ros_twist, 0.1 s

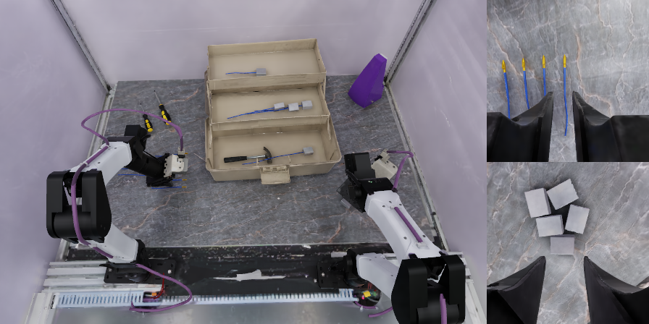R 222 -326 72, 43 -37 -82, -71 -70 -6, 42. L 274 245 57, 8 -58 -81, -100 -4 -7, 18. Camera -166 -18 943, 50 3 -86, 2 -100 -2

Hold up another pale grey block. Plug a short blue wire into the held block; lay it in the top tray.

right_twist: {linear: {x: 0.000, y: 0.000, z: 0.000}, angular: {x: 0.00, y: 0.00, z: 0.00}}
right_gripper: {position: 0.042}
left_twist: {linear: {x: 0.000, y: 0.000, z: 0.000}, angular: {x: 0.00, y: 0.00, z: 0.00}}
left_gripper: {position: 0.017}
